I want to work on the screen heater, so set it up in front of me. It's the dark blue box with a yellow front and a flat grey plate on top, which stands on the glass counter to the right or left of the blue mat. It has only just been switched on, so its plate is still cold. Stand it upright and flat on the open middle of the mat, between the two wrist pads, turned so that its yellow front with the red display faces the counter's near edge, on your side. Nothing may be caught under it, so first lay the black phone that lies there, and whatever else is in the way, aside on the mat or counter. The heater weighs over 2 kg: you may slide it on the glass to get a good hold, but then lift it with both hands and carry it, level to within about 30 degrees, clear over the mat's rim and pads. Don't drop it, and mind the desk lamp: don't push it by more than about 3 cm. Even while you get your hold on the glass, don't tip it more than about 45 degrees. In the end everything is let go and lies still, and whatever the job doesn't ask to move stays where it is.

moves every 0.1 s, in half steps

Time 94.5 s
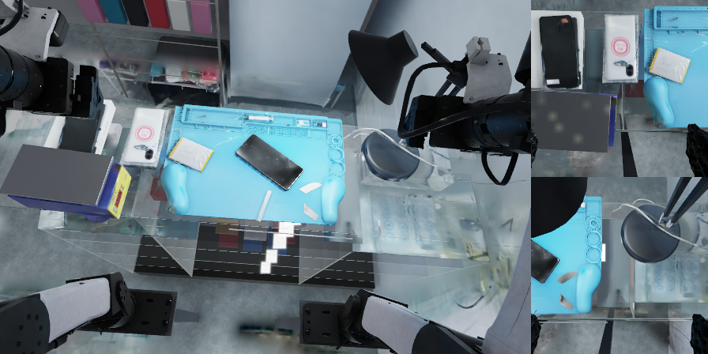C565 R574600318503588548600500493094 L435602325501589545600501496094

R478506498498490500500 L492502499501496492500
R457510496498482500500 L486504497501490484500
R413526487492462499500 L467510493505478469490
R380534478490446497500 L461516489509470459490
R359544468485432493500 L446524480520456448484
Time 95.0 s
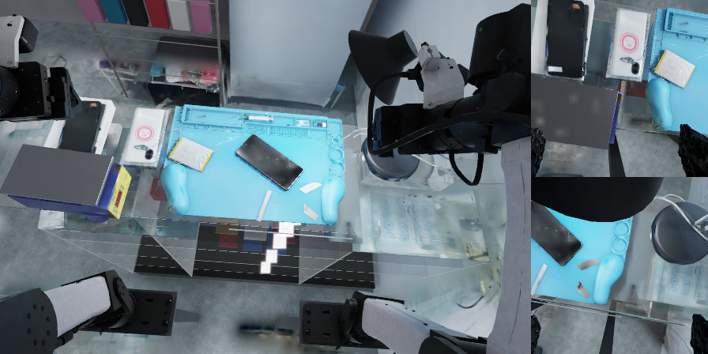C565 R559605317492590542599502515094 L426606323505590544599489512082

R358552460483426489500 L440522477534446445489
R375560466479430488500 L435522471546438448484
R396564477477438484500 L436522477556436453488
R420570499474450482500 L434526481565436460483
R433580514472456478500 L430528484570436468489
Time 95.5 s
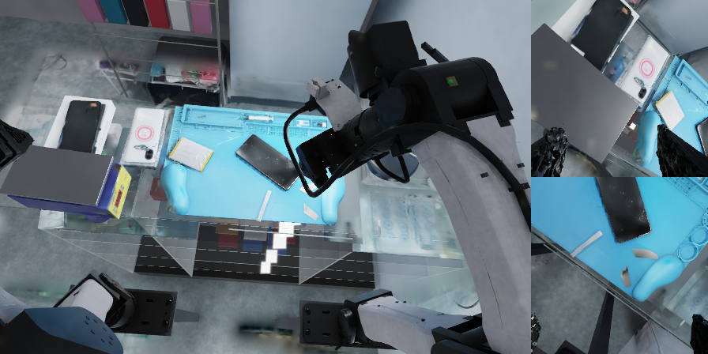C565 R533617313483596522583502556094 L410619311502577564574456551056

R446582529474464478500 L429528486574440476483
R451580540476468478500 L427526486577442484488
R460578555480474480500 L429526488577450490483
R463574567484478481500 L429526486578454494489
R470574575491480485500 L433524488575464490492
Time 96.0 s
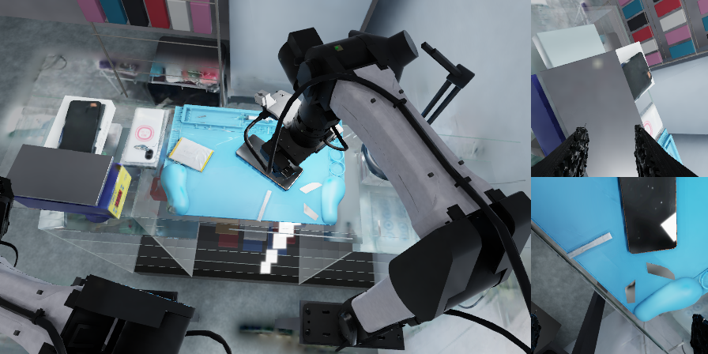C565 R524635322492600501573505569094 L397638303478551583538426555031

R472576577491482487500 L439522485573470488500
R472578577495482488500 L447520490568480478500
R472578577497482488500 L455526492566486470500
R471564563501482490500 L470516499560496469500
R470548553503482494500 L480504500554500473500
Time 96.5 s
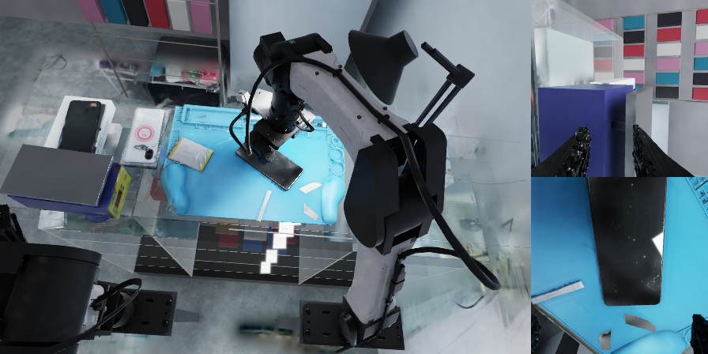C565 R519651336498600497568504573094 L389655298470531590502406533029

R475528536506484496500 L484478505541506491500
R480516526506486496500 L490470505532508499500
R489508513504490496500 L499464506523508508500
R495504506500492496500 L504470504515508509500
R498504500498494494500 L508476503511508507500
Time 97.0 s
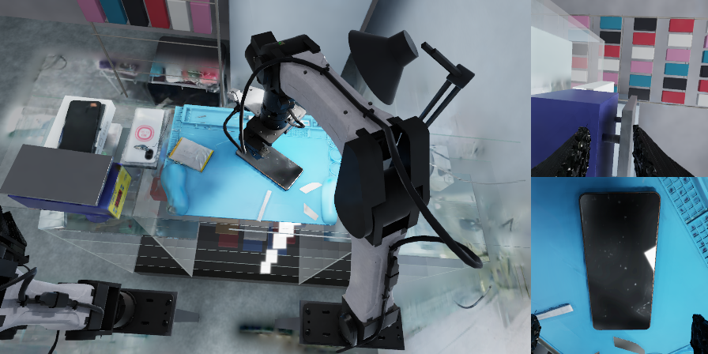C565 R515654342498600501564501577094 L386655299471518594494402516029

R498504500498494494500 L508480501508508505500
R500506496498494494500 L508486501506506503500
R500506496496494494500 L508488501506506501500
R500504494496496496500 L508492501504506502500
R501502494 L508496501
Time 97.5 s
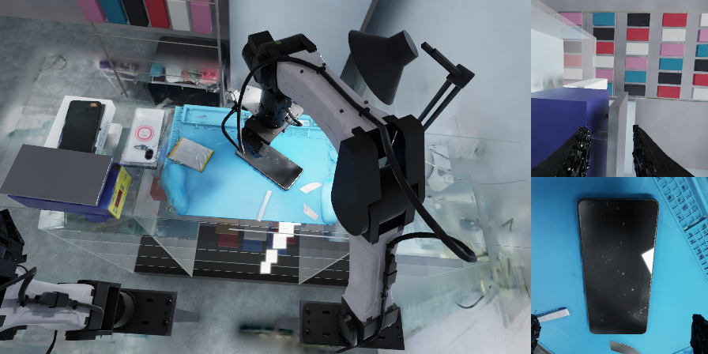C565 R514655343499600501562500578094 L387653299473514595496401514029

R505500490 L504500500
R505500492
R503500494
R502500496
hold
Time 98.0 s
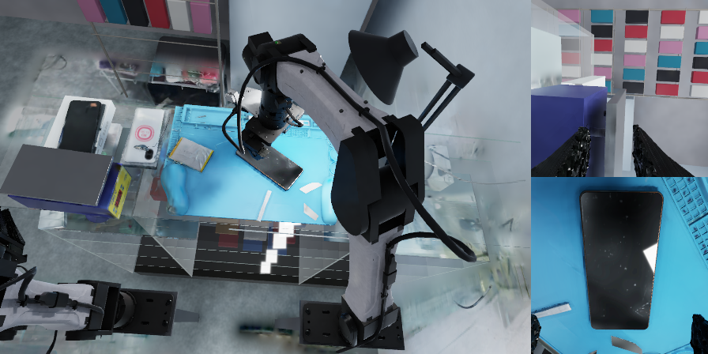C565 R515655341500600500562501579094 L387653299474514596496401513029

hold
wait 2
R504516500 L500504502
R508532497 L502504502
R513564493 L504510506496502500500
R517590493502498500500 L507512509494502500500
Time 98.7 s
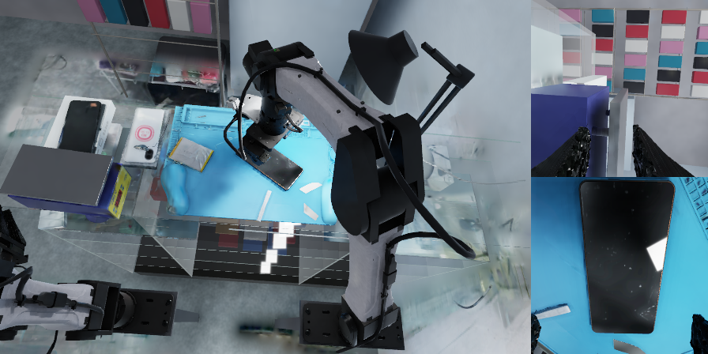C565 R516661339501600497561502579094 L387653299474514596496401513029

R514594501 L516514519494508500500
R505586516510500503500 L520514526494510499500
R500568524510500505500 L527512536494514497500
R500558522508502503500 L531510540496516496500
R501542516508502503500 L531508540496516496500
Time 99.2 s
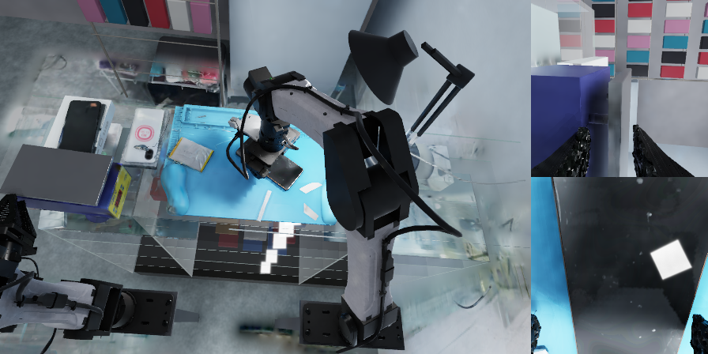C565 R517674339501600497560502580094 L393654305485515598499401515029

R505530510506502503500 L531506540496516496500
R506522505 L523506532494510497500
R506516505 L516506527494506499500
R506514503 L503504514
R508514501 L497504508
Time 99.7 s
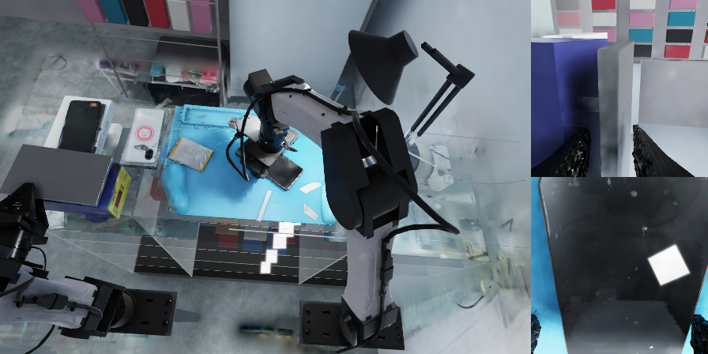C565 R516676340500600499560500580094 L398655311495516599500401516029

R508512501500502500492 L492502503496496498492
R508512499500502500492 L494502502498496498492
R508510499500502500483 L494502502498496498484
R506508500500502500483 L494500502498496498486
R506508498498502500483 L494500502498496498489
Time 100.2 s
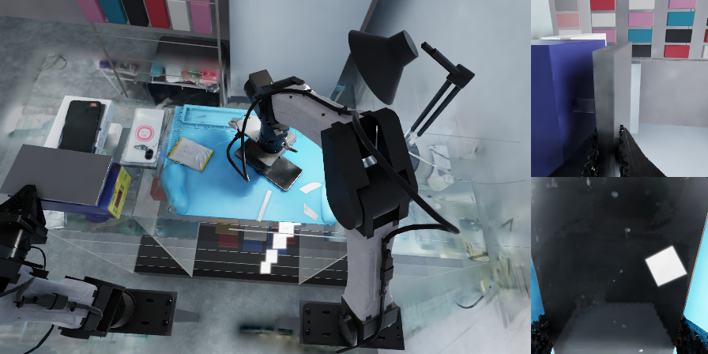C565 R517676340501600501560499580074 L398654311495516599501401516012

R506504496498502500483 L496504502496496496491
R503504494498502502492 L496504502496496496495
R503504494498502502492 L496504502498496496495
R503504494498502502492 L496506500498496496495
R506504496 L496504500
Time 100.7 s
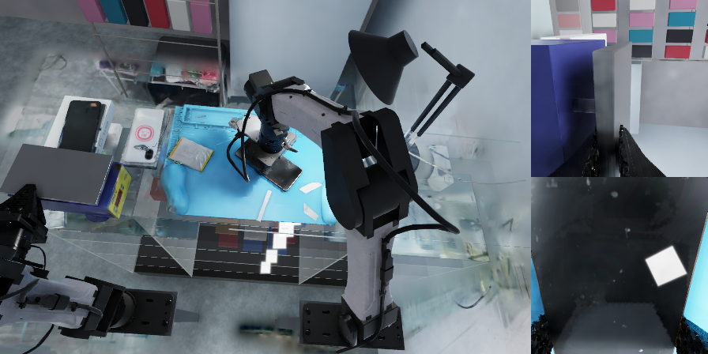C565 R517676340501600501560499580074 L398654311494516599501401516012

R506504496 L496504500
R506504496 L496504500
R506504496 L496506498
R506504496 L496506498
R506504496 L496506498
R506504496 L496504498
R506504496 L496504498
R506504496 L496504498
R506504496 L496504498
R506504496 L496504498
R506504496 L496504498
R506504496 L496504498
R506504496 L496504498
R506504496 L496504498
R506504496 L496504498
R506504496 L496504498
R506504496 L496504498
R506504496 L498504500
R506504496 L498504500
R506504496 L498504500
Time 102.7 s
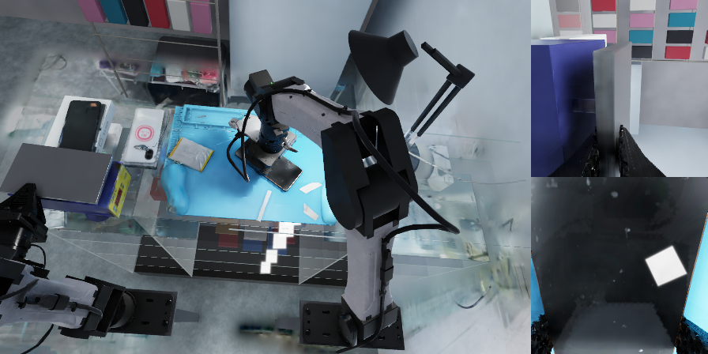C565 R517676340501600501560499580074 L398654311494516599501401516012

R506504496 L500504498
R506504496 L500504500
R506504496 L500504500
R505488494 L500504500
R505470490 L500504498
R516444473498498500490 L500504498
R524418454498494500490 L500504500
R551412415498486500490
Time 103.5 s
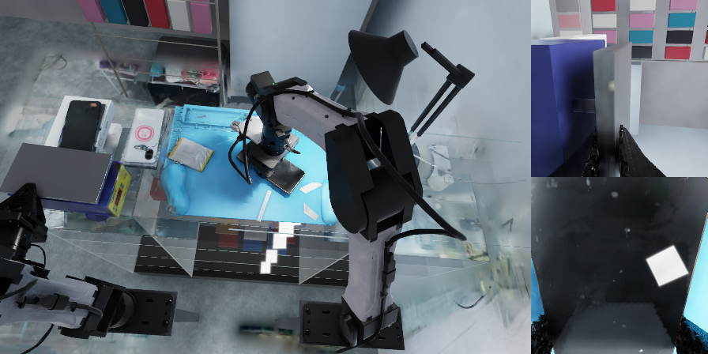C565 R519674336501600499559500581074 L398654311494516599501401516012

R569416392502478504490
R586434372502472504490
R588450372502468504490
R594462400506466505490
R604468423508464505490
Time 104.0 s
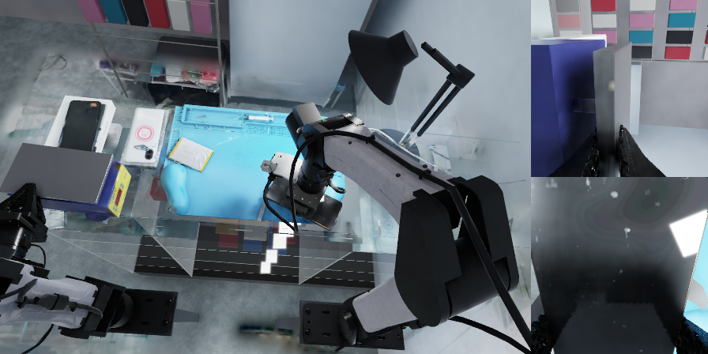C565 R538666311502600496546502589074 L398654311494516599501401516012

R625472461508462505490
R639478484508458505490
R646482500506454503490
R649484502504450502490
R642486512506450501490
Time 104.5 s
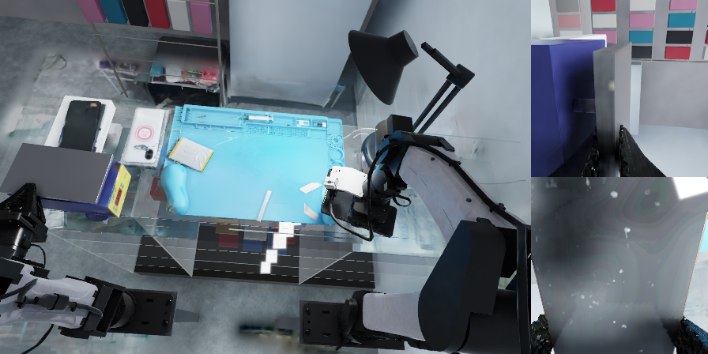C565 R569665306500600497533503594074 L398654311494516599501401516012

R638490523506450501490
R613510533506456501490
R587528537508464499490
R551540530508472497490
R530544528510480497490
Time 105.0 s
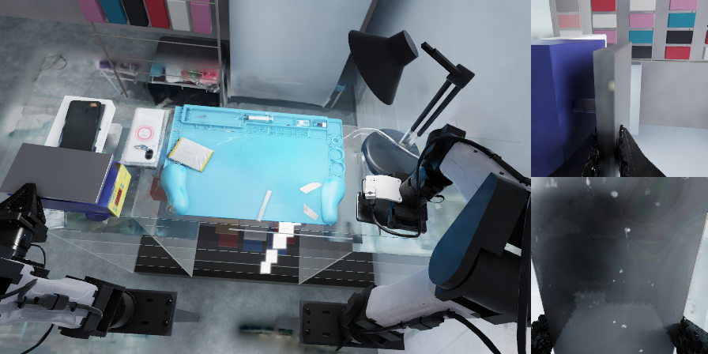C565 R588672309499600496516504599074 L398654311494516599501401516012

R518530523510488497490
R511524511508494497490
R505510508506498500516
R504502506504500500516
R502488504504500500511
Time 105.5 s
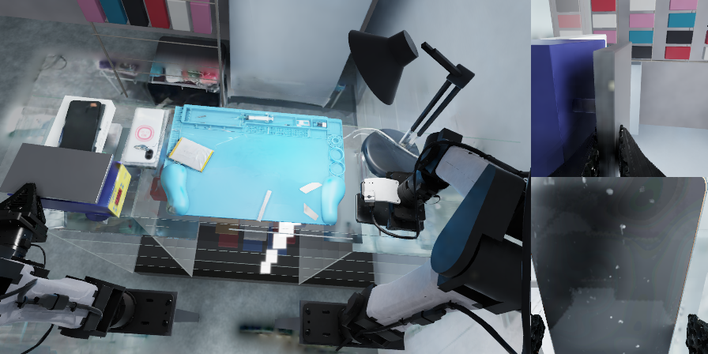C565 R590676311501600499512501599089 L398654311494516599501401516012

R500480500
R494450497502498500495
R487420493502496500495
R451408494506478496488
R415410495509460489490
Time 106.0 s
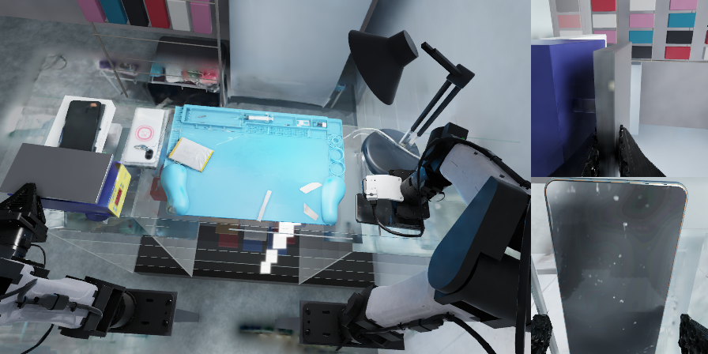C565 R587669311502600502506497600077 L398654311494516599501401516012

R369438489509438485485
R345466475505430484489
R345482467502428482485
R352482476506430479490
R358480482512434479485
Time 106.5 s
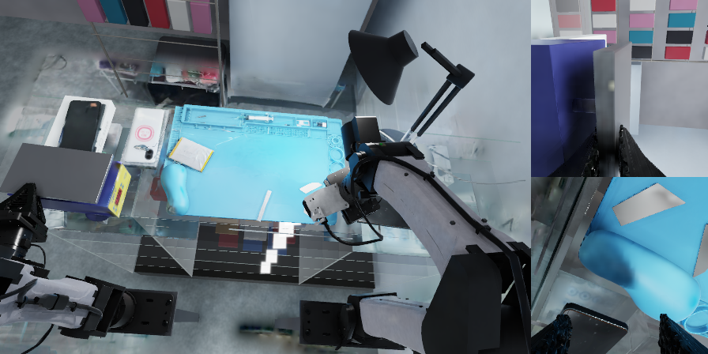C565 R554664310509599511452495588053 L398654311494516599501401516012

R360480486514436479490
R361480490516438479485
R359478498518438480490
R362480509521442482491
R367480517523446486500
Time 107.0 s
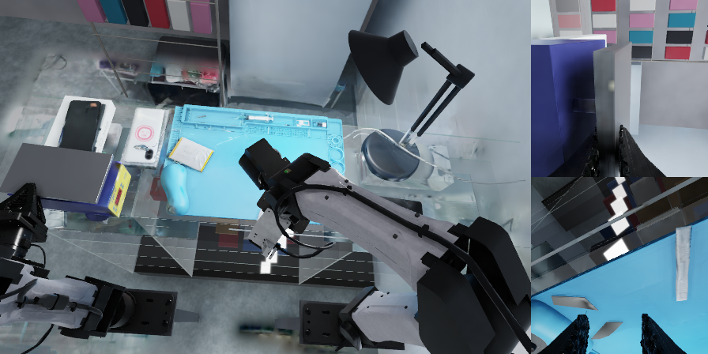C565 R523664305514597522415501552034 L398654311494516599501401516012

R405484518519462492500
R437488519516476497500
R469484519512488499500
R481482518510494501500
R483480513510496503500
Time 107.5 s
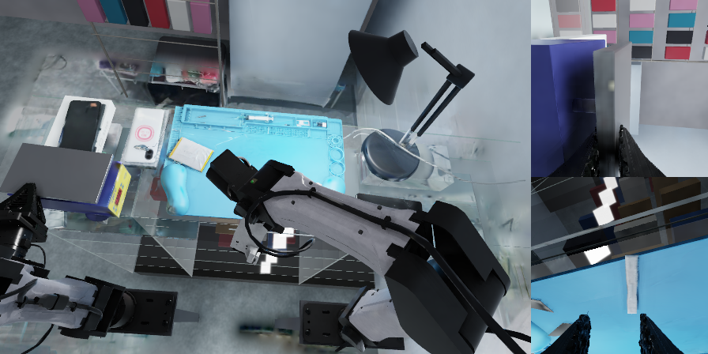C565 R515665306515595528409502540033 L398654311494516599501401516012

R483480513508498503500
R483480511508498503500
R485480509506498503500
R487482507506498501500
R492488505
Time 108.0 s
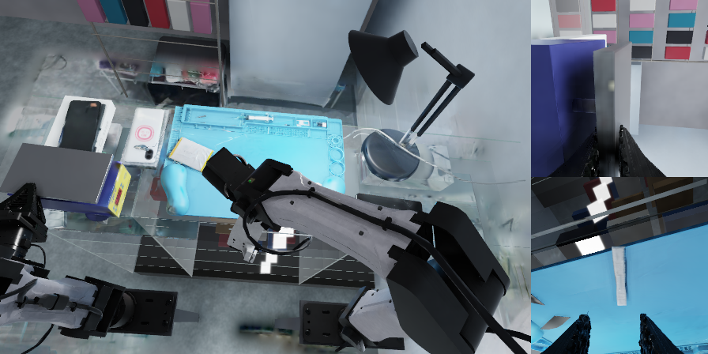C565 R513663307513594531408500539033 L398654311494516599501401516012

R498492502
R502496500
hold
hold
hold
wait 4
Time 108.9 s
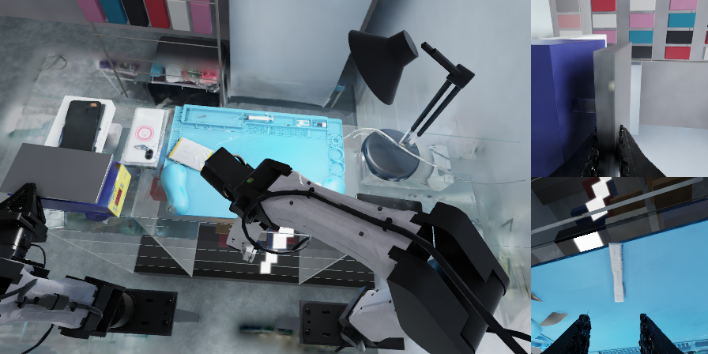C565 R513663307513594531408500539033 L398654311494516599501401516012

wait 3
R500508504
R503518508
R505538514500502502500
R508560521
R512576521498504500500
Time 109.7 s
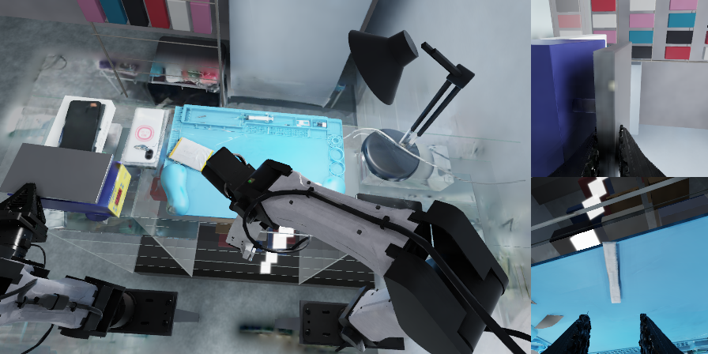C565 R513665309513594532408499540033 L398654311494516599501401516012

R513582517
R507568511
R503556508
R504546504
R506544501
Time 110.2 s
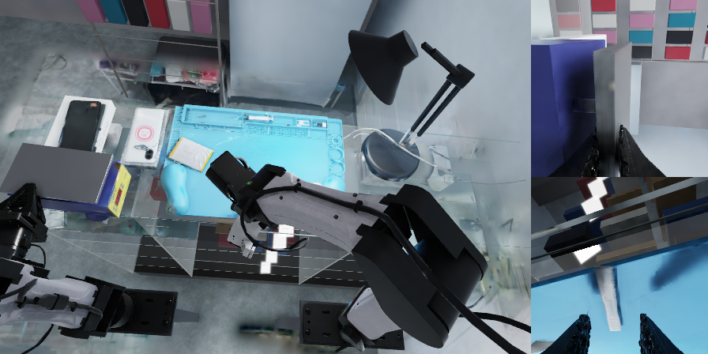C565 R513672311513594532409499541033 L398654311494516599501401516012

R510538497496498498495
R510534497496498498495
R512532495496498498492
R512530495494498497492
R511530493494500497492
